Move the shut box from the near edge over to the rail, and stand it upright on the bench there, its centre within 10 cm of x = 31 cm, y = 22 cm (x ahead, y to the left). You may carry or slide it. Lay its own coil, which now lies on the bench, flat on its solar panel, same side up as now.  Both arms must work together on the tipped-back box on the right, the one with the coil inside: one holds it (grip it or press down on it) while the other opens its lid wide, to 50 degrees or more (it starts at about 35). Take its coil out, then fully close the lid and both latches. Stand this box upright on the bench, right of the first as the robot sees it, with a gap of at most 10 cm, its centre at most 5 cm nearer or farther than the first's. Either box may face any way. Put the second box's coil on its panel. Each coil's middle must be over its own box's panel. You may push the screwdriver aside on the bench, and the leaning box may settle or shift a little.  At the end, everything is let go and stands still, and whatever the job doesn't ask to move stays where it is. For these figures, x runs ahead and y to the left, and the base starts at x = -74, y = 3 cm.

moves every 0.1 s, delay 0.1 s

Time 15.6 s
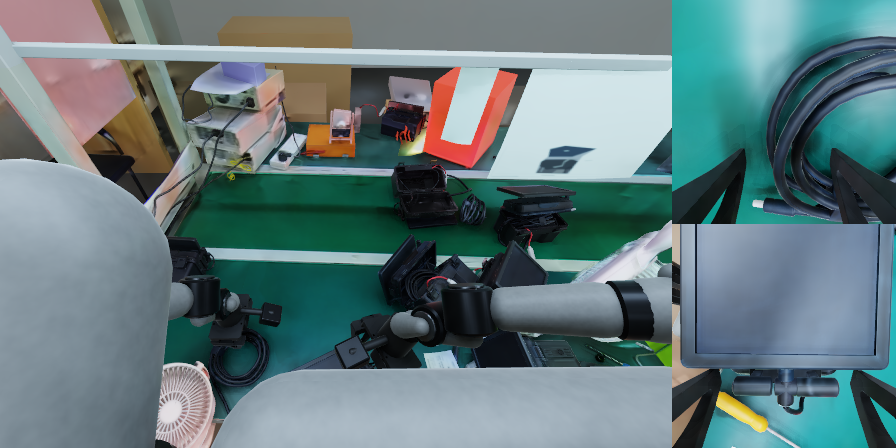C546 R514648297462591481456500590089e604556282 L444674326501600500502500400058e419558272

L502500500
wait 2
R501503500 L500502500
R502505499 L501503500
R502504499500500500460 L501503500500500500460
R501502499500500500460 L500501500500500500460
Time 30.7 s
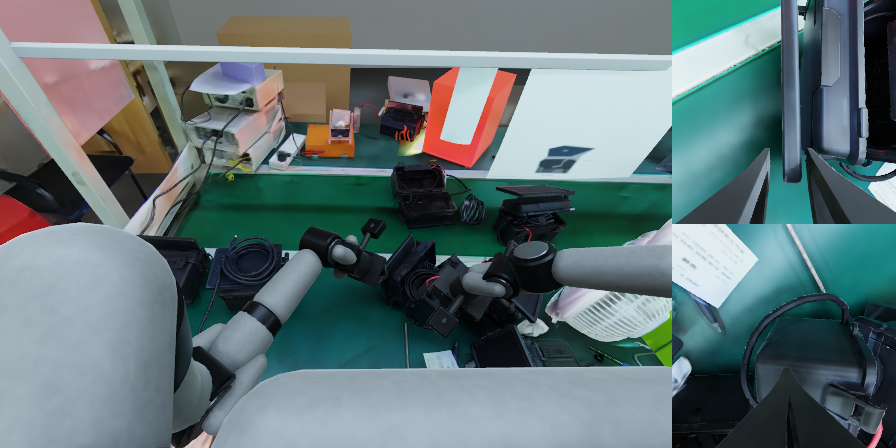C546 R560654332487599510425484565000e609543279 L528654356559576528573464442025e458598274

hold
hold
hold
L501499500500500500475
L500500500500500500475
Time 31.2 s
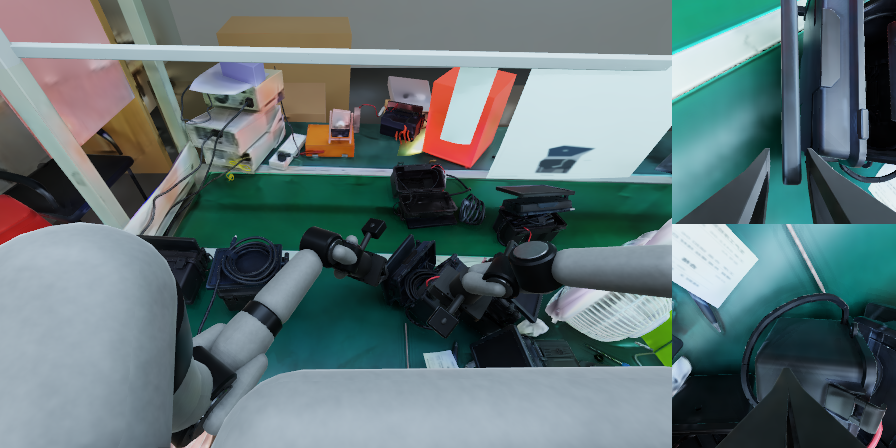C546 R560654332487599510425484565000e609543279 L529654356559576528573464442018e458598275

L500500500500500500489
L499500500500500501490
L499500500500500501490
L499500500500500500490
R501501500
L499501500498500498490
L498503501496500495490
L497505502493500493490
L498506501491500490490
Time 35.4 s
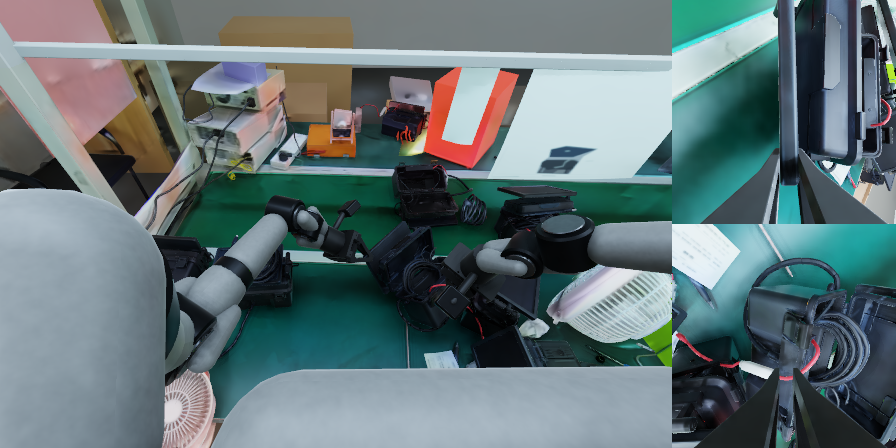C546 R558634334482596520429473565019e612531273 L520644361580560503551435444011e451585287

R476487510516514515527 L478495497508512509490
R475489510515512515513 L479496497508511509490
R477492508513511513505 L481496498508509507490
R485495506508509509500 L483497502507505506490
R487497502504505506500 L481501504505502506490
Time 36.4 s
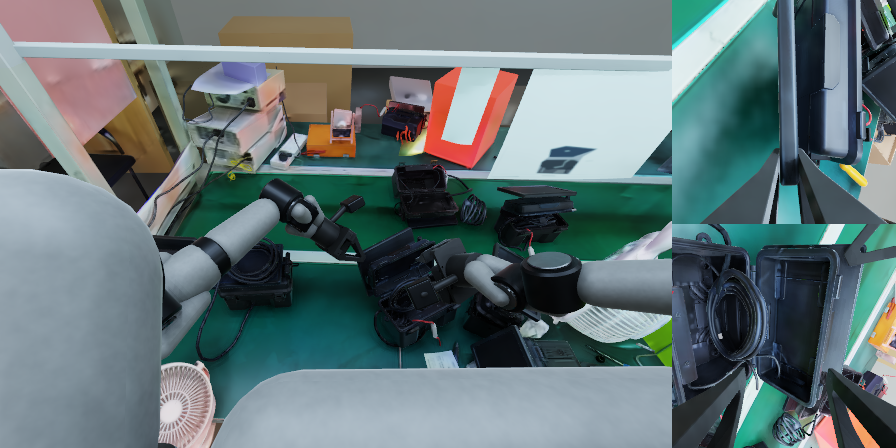C546 R545628341466578553458437566055e614536271 L515639357573568493542448426011e443578288

L487507505502498504490
L490506504502498504490
L491505503501499503490
L494504502
L495504501
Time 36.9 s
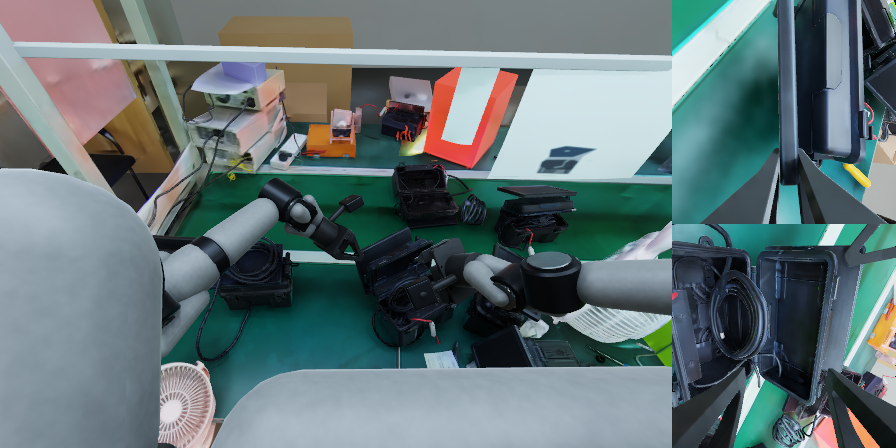C546 R544628340466578553458437566055e614536271 L514640358572569495543449425011e443577288

L498502501
L499501500
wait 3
R500504501
R500508502501501500500
R499518504504502500500
R498526505505502500500
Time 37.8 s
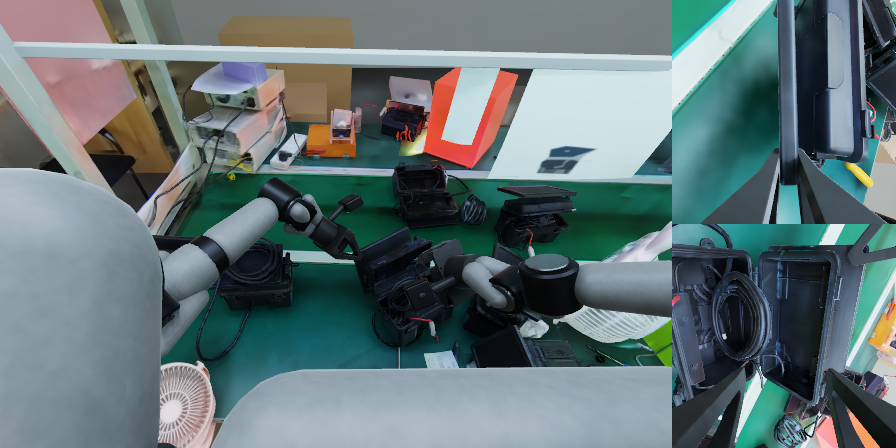C546 R544629341466577554459436566055e613538272 L514640358572569495543450425011e442577288

R496534505506502501500
R495535508507502501500
R495534509506502501500
R493530509506502501500
R493524512504501500500
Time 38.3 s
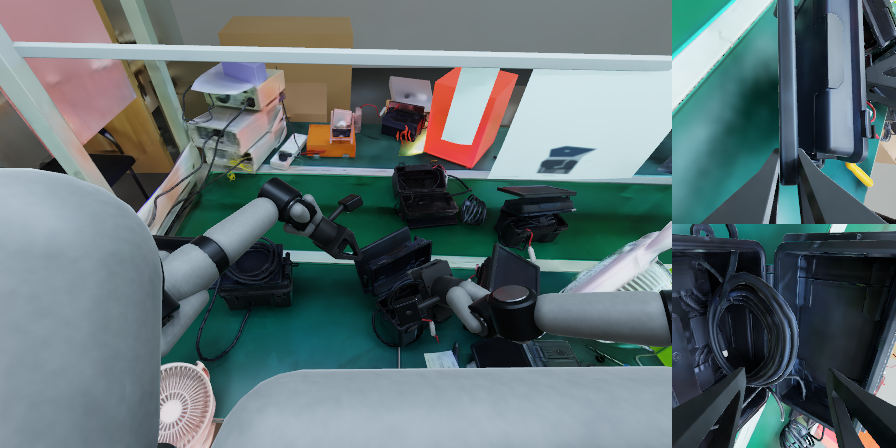C546 R543645344467571563463429561055e609553276 L514640358572569495543450425011e442577288

R491521513
R492515514
R492512512
R493509506
R495507503
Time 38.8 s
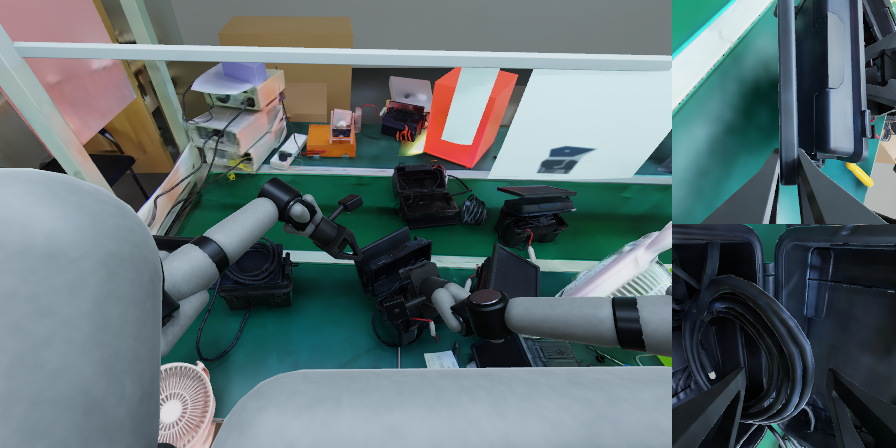C546 R541653351469569566464427559055e604562279 L514640358572569495543450425011e442577288

R498504502
R499503501
R499502499
R499502499
R500502499
R500502500
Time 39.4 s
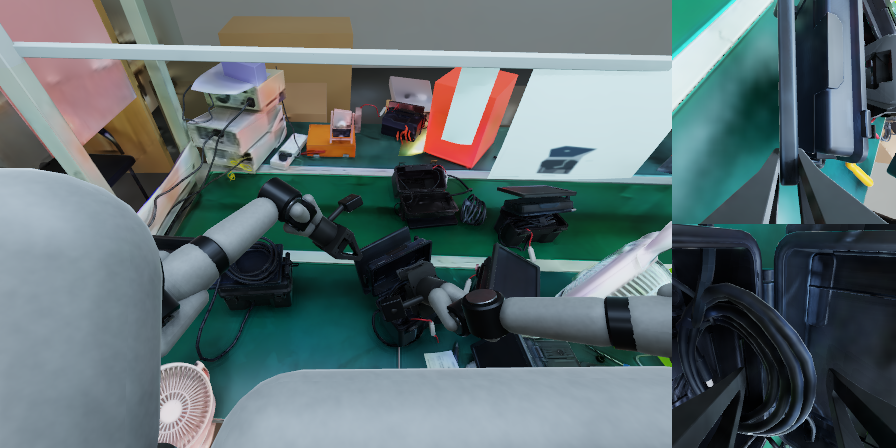C546 R540654351468569566464427559055e604563279 L514640358572570495543450425011e442577288

hold
hold
hold
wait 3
R500500500500500500460
R500500500500500500460
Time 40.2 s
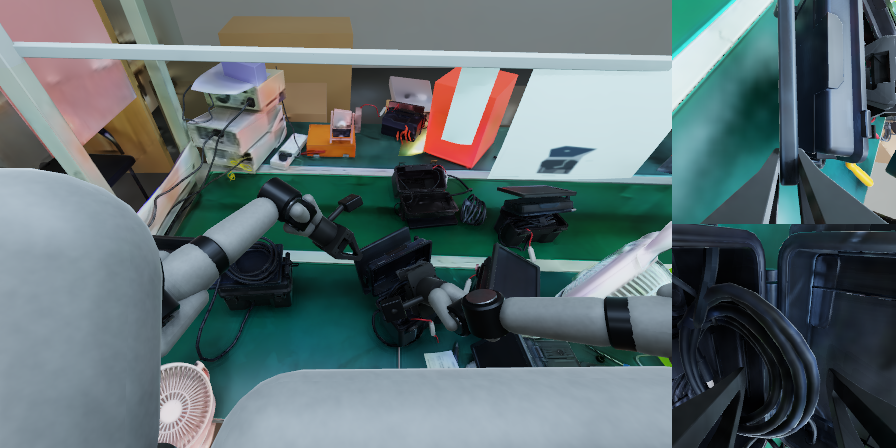C546 R540654351468569565464428559049e603563279 L514640358572570495543450425011e442577288

R500500500500500500460
R500500500500500500479
R499500500500500500480
R500500500500500500480
R500497498
R501494497
R504488494
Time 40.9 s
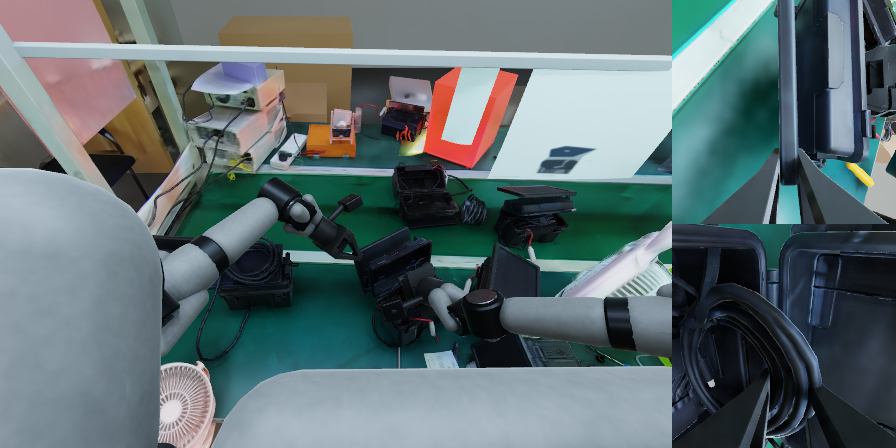C546 R540654351468569565463428559021e604562279 L513640358572570495543450425011e442577288

R504480492
R505469494501501500483
R508464494499501499484
R510460493497501498484
R511458491497501497490
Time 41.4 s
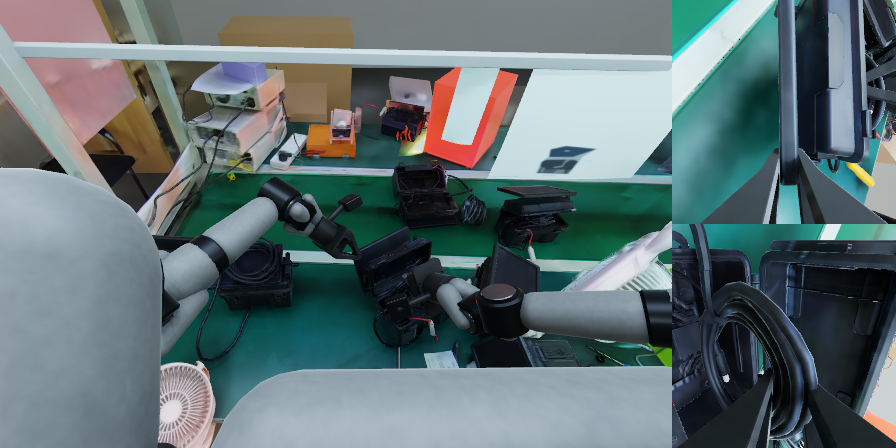C546 R540643346467571563463429560018e608553277 L513640358571570495544450425011e442577288

R514464487492501494490
R517472482487502492490
R519481476483502489490
R519486471480502488490
R518492468479502488487
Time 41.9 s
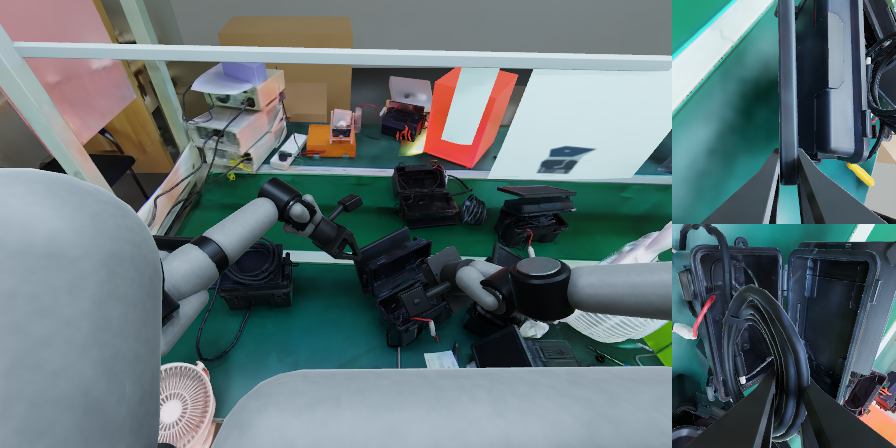C546 R546631335478587544455451575014e613536272 L513640358571570495544450425011e442577288

R517496467479501488487
R514501465478501488487
R511504463478501488490
R508504466480501489490
R504504469482501491490
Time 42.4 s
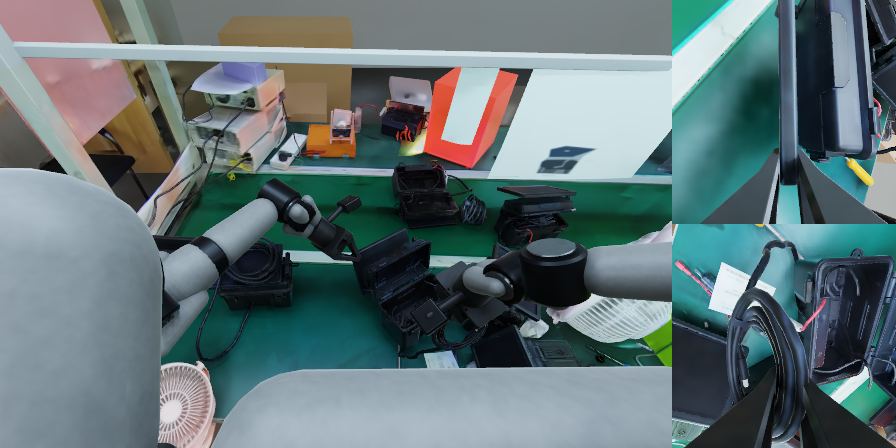C546 R555632317500600507449494586014e612529272 L513641358571570495544450426011e442577288

R504503479488501494490
R503502485492501496490
R503501492496501497490
R502500496
R502500499
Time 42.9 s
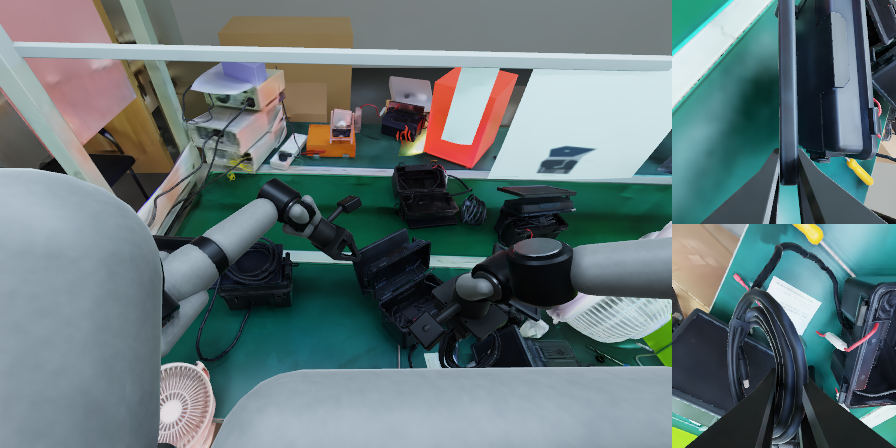C546 R555634309508599491449512585014e611530274 L513641358571570495544450426011e442577288

R502500499
R502499498
R501499498
R501500498
hold
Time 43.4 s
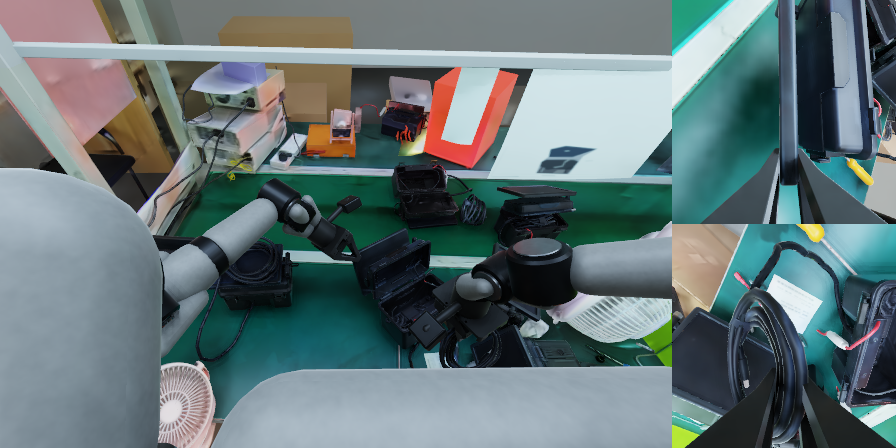C546 R556634309509599491450512586014e611530274 L513641358571570495544450426011e442577288

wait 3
R501500500
R502499500
R502499501500499501490 L501498499504500502490
R503499502 L501497497507500504490
R504498503499498501490 L502496494511500507490
R505498503 L502495491514501509490
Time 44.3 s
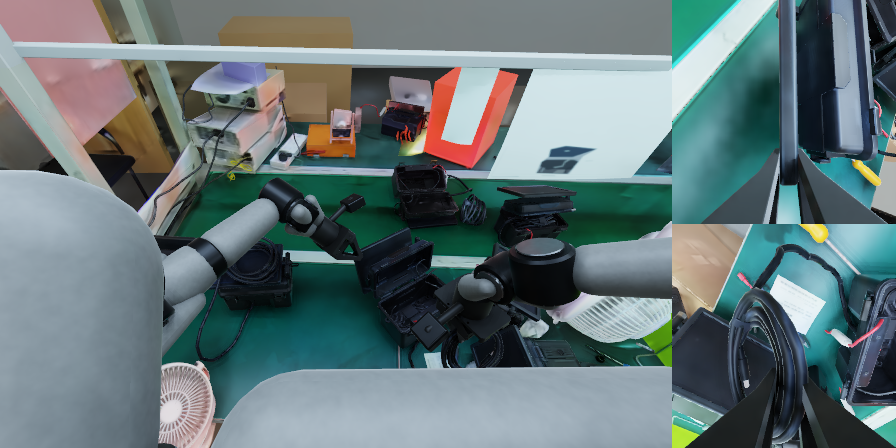C546 R556634308509599490449513585014e611529274 L514638357569573500545457421011e441578286

R506497504500498500490 L502494490517501511490
R506497504500497501490 L501495490519501513490
R506497504500497501490 L499498490520500513490
R507498505500498500490 L498498490520500512490
R505498504500497500490 L499499488520500511490
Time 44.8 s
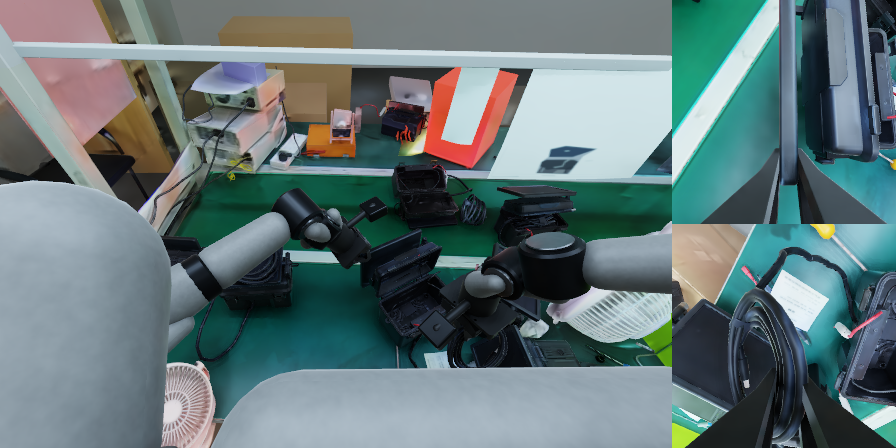C546 R559633309508599489446514583014e611527272 L517633353555581523547493412011e436579280

R504498504500497501490 L499499488520501511490
R504498504500497501490 L498501488520500511490
R505498505 L498503488520500511490
R501499504 L496504490520501511490
R498501503 L494503491519501510490
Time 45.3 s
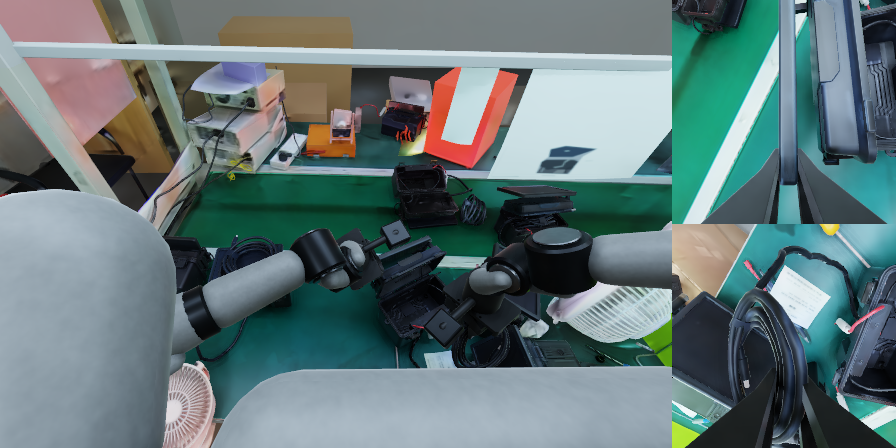C546 R560632310508599488443514581014e612527272 L519631347541576551542534416011e433580275

R487505501500503500490 L483503500515503507490
R478508498500505500490 L476502508510504505490
R470511495500505501490 L469504512508505505490
R467512494500505501490 L467502515509505505490
R465512494500505502490 L467502514509505505490
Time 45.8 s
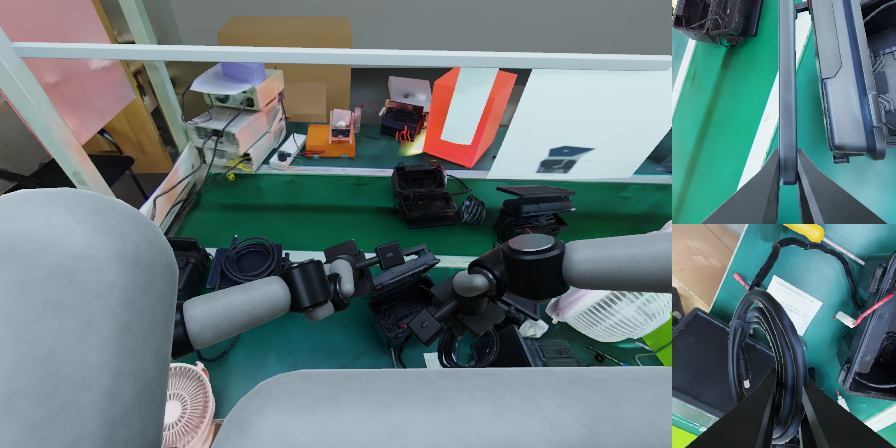C546 R554635310509599489450514586014e609532277 L513632347541568561530553421011e427575272

R463513494500505502490 L467501516509505505490
R462514495500505502490 L469500516509505504490
R459516497500505502490 L468500517509504504490
R460517498500506502490 L469500516509504503490
R459517499501506502490 L468501516508504503490
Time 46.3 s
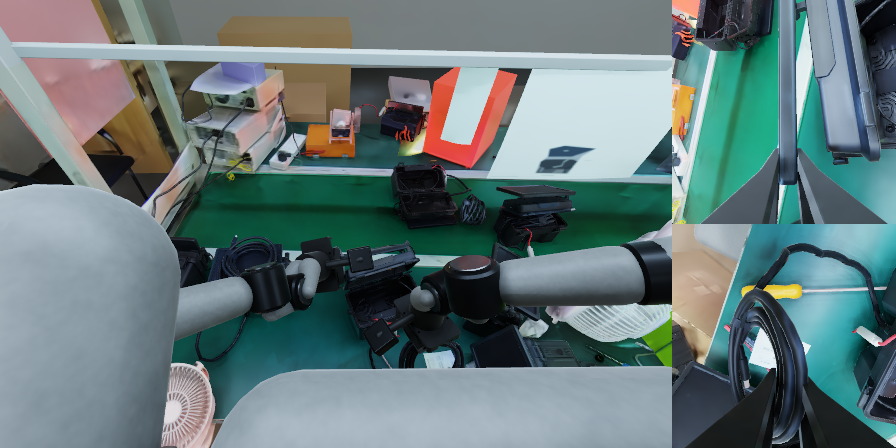C546 R538642306507599486459515590014e601546287 L502632351546561565519564426011e421567269

R459517498501505501490 L468502515508503503490
R460516498500505501490 L467502515508502504490
R469516500501503502490 L472502512507501503490
R478518500501502502490 L476502511506501502490
R490517500 L482502508504499502490
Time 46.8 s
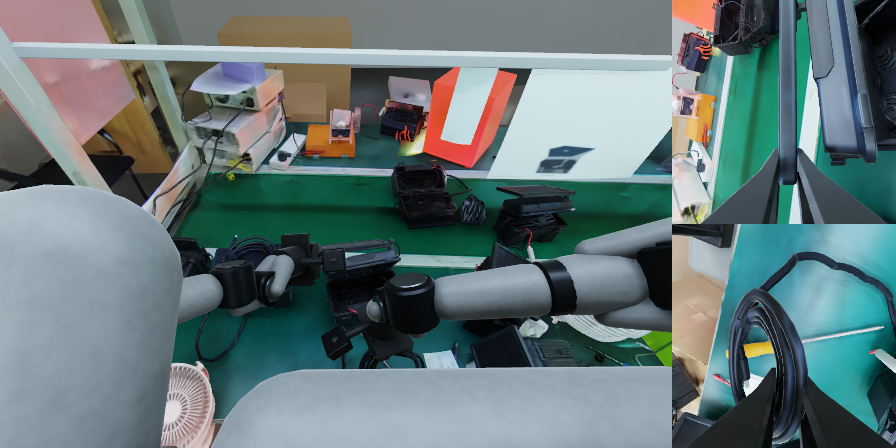C546 R522651305505599486467515593014e590560293 L492632356551555567512572432011e418563268

R496515502 L487503505503498502490
R496509504 L491502504502498501490
R496506503 L491502504
R495503502 L491502504501497501490
R495501503 L491502504501497501490e499504496
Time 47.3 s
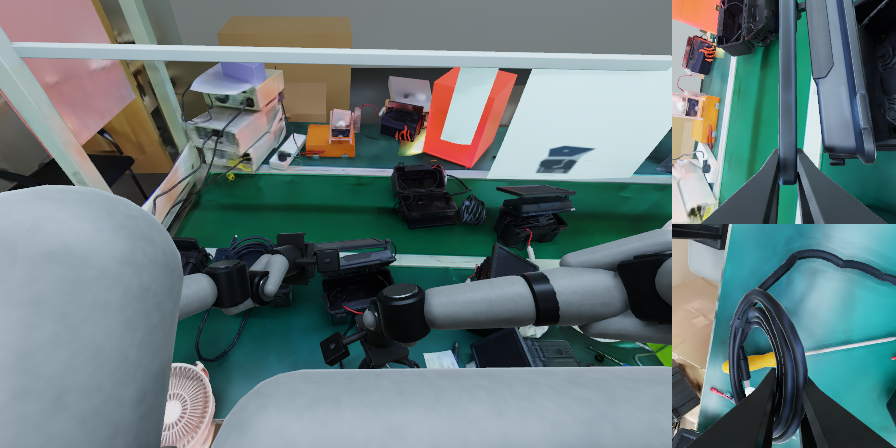C546 R522656304506599485469516594014e588565292 L490632357551554567511574433011e417563267

R495500503 L493502503e499504496
R495500503 L496502501
R496500503 L499502498
R496501503
R497500502 L499502499
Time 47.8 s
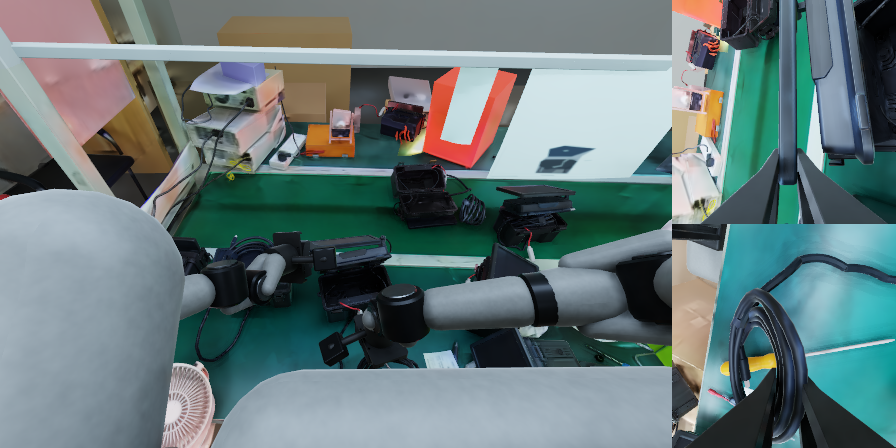C546 R521656305506599486469515594014e588565292 L488632358549553569512575435011e417563267

L500502499
hold
hold
hold
hold
R500502501500500500540
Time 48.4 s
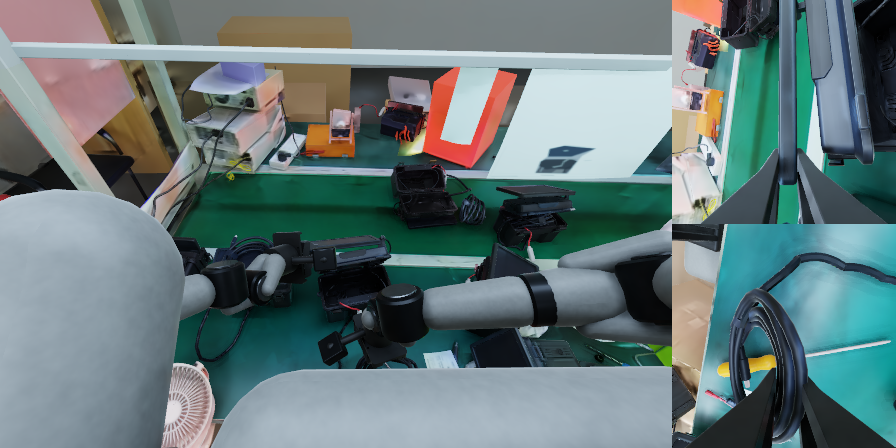C546 R521656305505599487468514594014e587565292 L488632358549553569511575435011e417563267

R499503502501500500540
R499506504502500501537
R499508507503500501516
R500513509
R499516511503500500500
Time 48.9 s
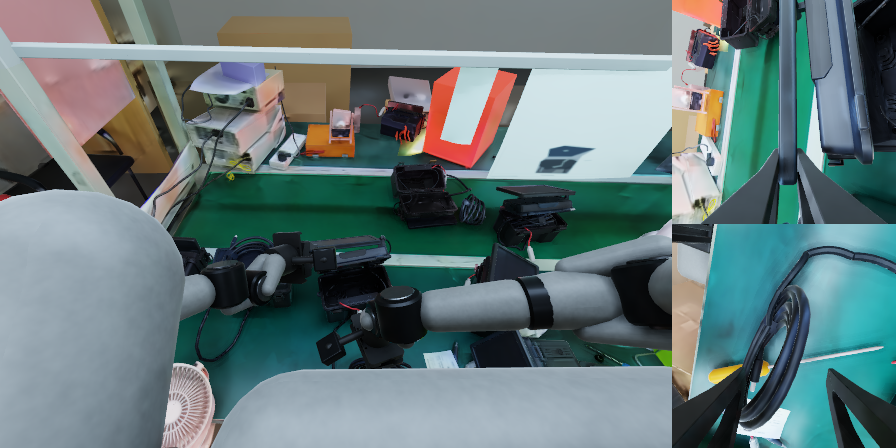C546 R520659307504599489468512594055e587567292 L488632358549553569511575435011e417563267

R497519513504500501500
R497521512503500501500
R500516511503500501500
R501510510504500501500
R506486504504500501500
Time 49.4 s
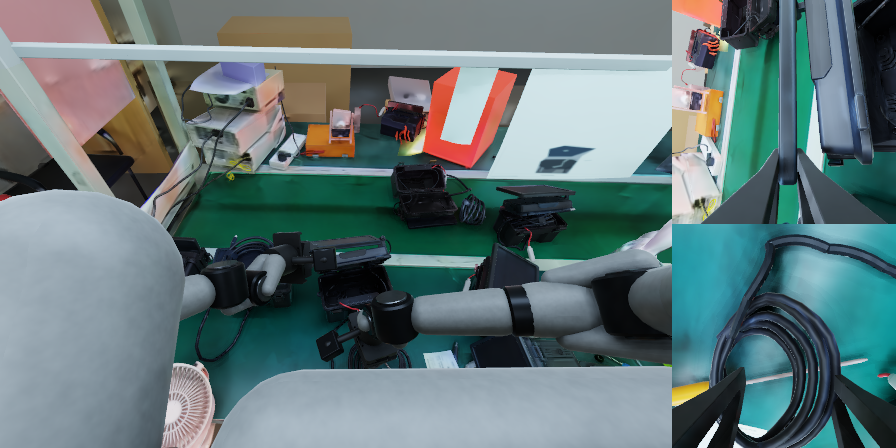C546 R518667313502600494467506594056e585570291 L488632358549553569512575435011e417563266

R513467499504501500500
R523455506503503505525 L500501499502500500490
R535459512501506508525 L500502497503500501490
R548462522498509512514 L501505492508501501490
R550462526497510515500 L501507490512501501490
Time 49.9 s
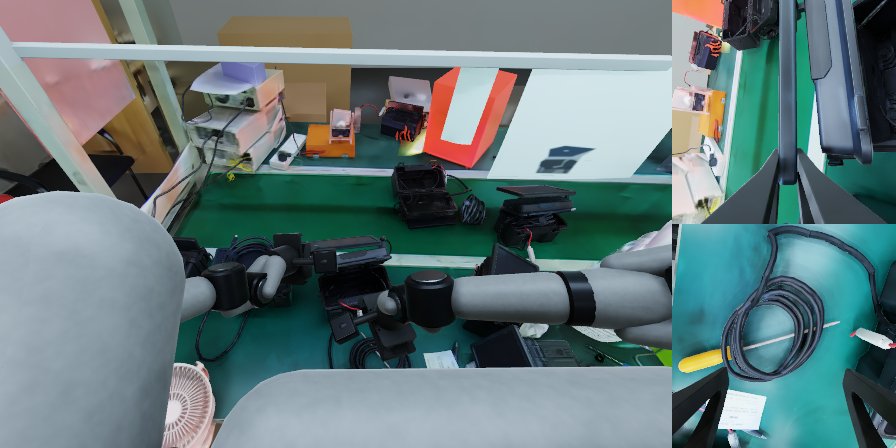C546 R524650316489599498470499595079e597561286 L488632358549551571510577437011e417565266

R552464528496511516500 L501509487515500501490e503522485
R549468523494511516500 L501513484516500501490e505527481
R537473529493509515500 L502516482515500501490
R528477537493507513500 L500515484514500501490
R512486546492504509500 L499512488513499501490
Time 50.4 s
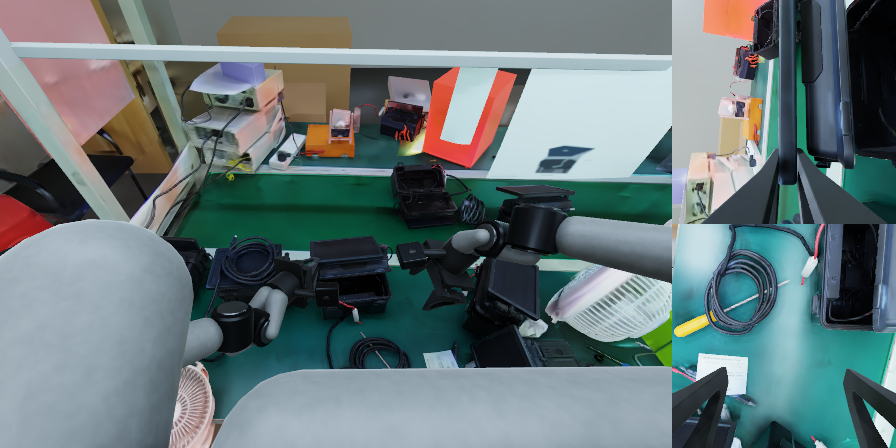C546 R543631334460591495486499599080e613546276 L489635351548531582507592461011e419573259

R498490551492501507500 L499512488511499501490e511532472
R485492545493500507500 L500507494495500499490
R484491538495500507500 L501501496480501497490
R489495523496499504500 L500496501475502498490
R495498512 L497490504478502499490e487480504
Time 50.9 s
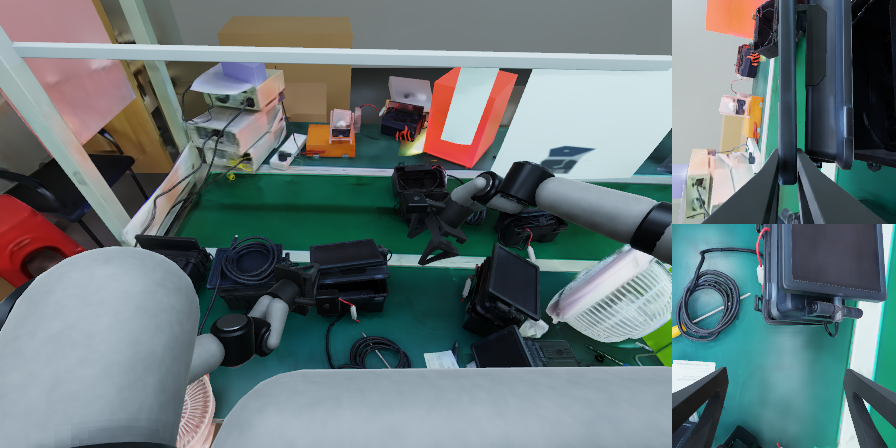C546 R542628356449585486489509599080e606553285 L489637349548534581510590457011e420579253

R498498504 L497492504484501500520e491487502
L498495501490501500520
R502499501 L498496500496500499517
R502499501 L499496500
L496493496
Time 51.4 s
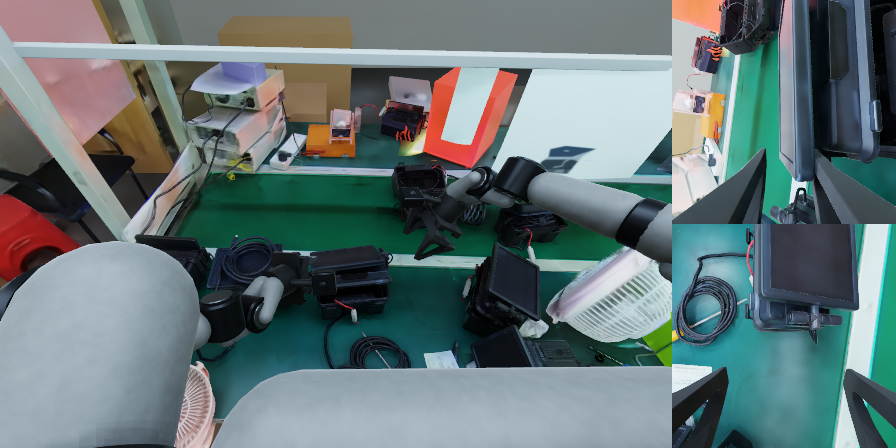C546 R541627357449585485488511599080e603554287 L488635349550550571511578438030e416572254

L494491491
L490487484
L487486479
L496492469
L506499461
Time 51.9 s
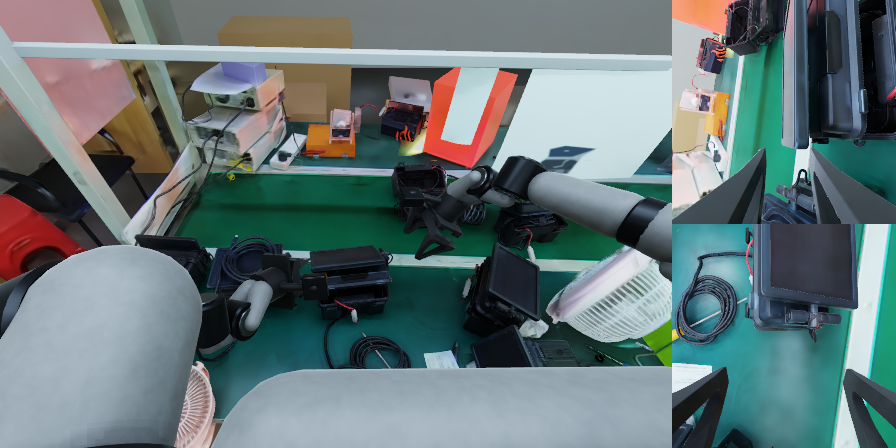C546 R541627357449585485488511599080e603554287 L485630343550549572511579439030e413566252

L526515463501498506500
L535524476504495513500
L550529483506494513500e536561495
L557531484507493513500e548563501
L550529490506494513500
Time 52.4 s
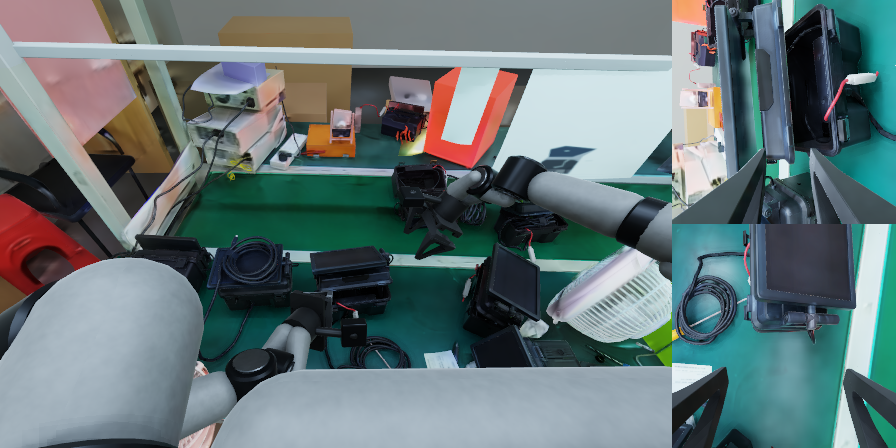C546 R541627357449585485488511599080e603554287 L499641329534553578499583444030e420578248

L548518496507495511500
L533513497505496508500
L525509496503498504500
L511503499
L506501500
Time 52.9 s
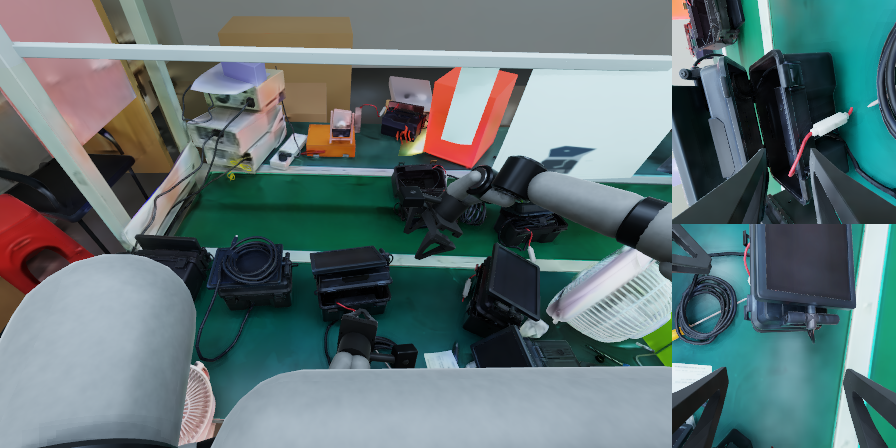C546 R541627357449585485488511599080e603554287 L514650326519551584489586450030e438595249

L503499499
L503499499
L503499499
L503499499
L502499500
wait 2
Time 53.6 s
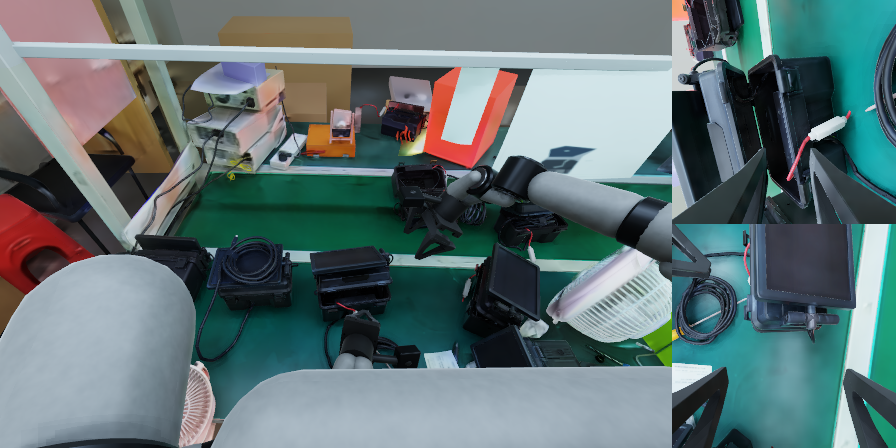C546 R541627357449585485488511599080e603554288 L515650326519551584489586450030e439596249

R495500501 L501500500500500500470
R489501502500499499500 L501500500500500500470
R474502505501498497500 L500500500500500500485
R464503507501498495500
R454504507500496494500
